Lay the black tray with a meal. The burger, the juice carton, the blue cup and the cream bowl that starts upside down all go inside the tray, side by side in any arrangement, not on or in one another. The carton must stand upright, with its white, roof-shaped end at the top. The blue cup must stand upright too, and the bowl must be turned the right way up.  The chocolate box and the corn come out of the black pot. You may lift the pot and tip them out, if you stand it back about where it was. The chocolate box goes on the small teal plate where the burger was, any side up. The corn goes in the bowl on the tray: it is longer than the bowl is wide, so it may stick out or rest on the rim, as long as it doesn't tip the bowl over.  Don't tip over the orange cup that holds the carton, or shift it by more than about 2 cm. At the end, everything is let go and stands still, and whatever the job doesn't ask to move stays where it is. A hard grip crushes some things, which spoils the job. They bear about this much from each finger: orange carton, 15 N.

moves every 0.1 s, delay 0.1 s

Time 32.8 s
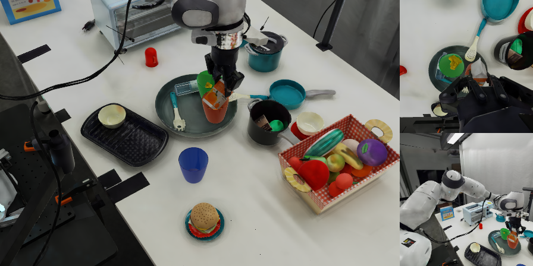C551 R515718469500600494563495422039e404611454

hold
hold
hold
hold
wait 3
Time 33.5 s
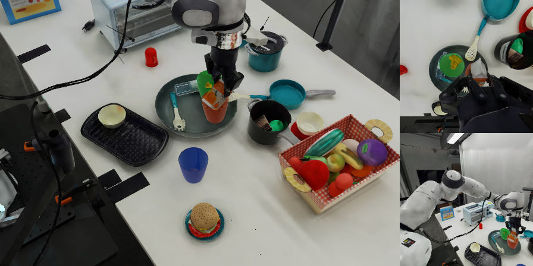C551 R515718469499600494563496422039e405611454

hold
hold
hold
hold
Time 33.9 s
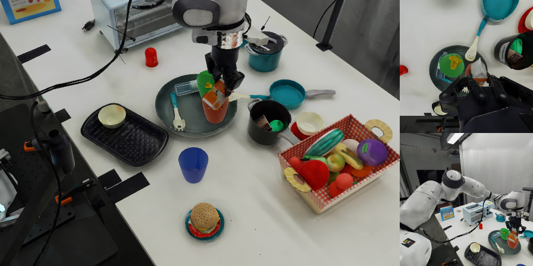C551 R515718469499600494563496422039e405611454

R500502500500500500508
R500502500500500500508
R500502500500500500505
hold
hold
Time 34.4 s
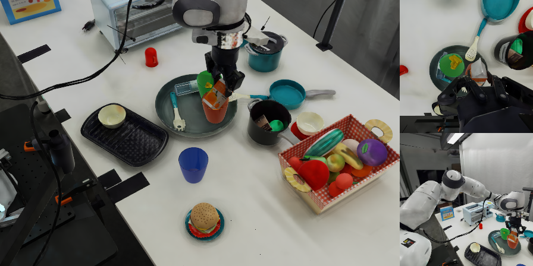C551 R515718469499600495563497422047e405611454

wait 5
R501500500500500499491
R501500500500500499491
R501500500500500499494
hold
hold
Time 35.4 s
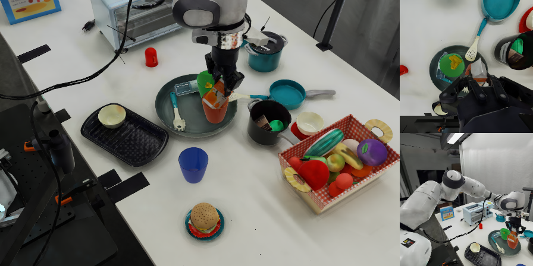C551 R515718469499600495563496422038e405611454

hold
hold
hold
hold
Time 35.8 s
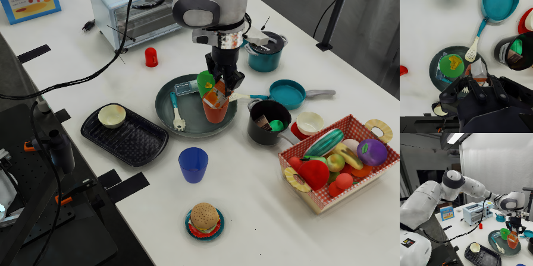C551 R516718469500600495563496422038e405611454

hold
R498501499
R498501499
R498501499
R498501499
R498501499
R498500499
R498500499
R498500499
R498500499
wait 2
